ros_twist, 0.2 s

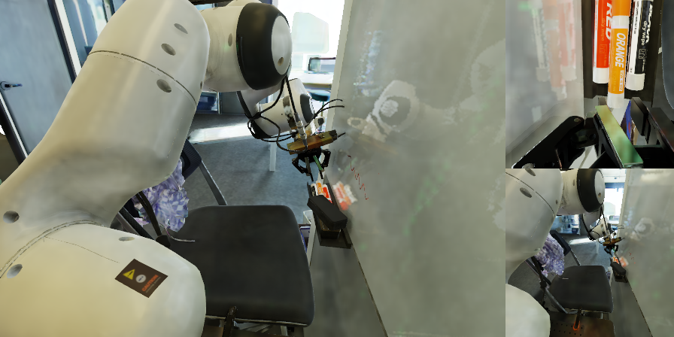R 692 -293 156, 0 -37 -93, -4 93 -37, 26. Camera -119 -180 583, 88 13 -45, 15 -99 1

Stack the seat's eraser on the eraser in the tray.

twist: {linear: {x: 0.000, y: -0.007, z: -0.025}, angular: {x: 0.00, y: 0.00, z: 0.00}}
gripper: {position: 0.027}
